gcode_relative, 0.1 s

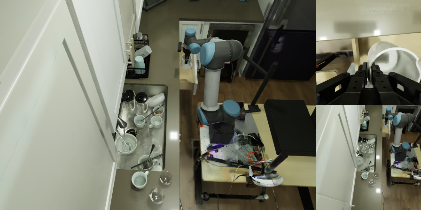R 264 -525 109, 0 0 -100, -8 -100 0, 6. Camera 425 849 1425, 3 -58 -82, -100 -5 0

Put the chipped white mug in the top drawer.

G91 G1 X-2.5 Y0.2 Z-17.9 A-0.2 B-0.1 C0.0 S0.0
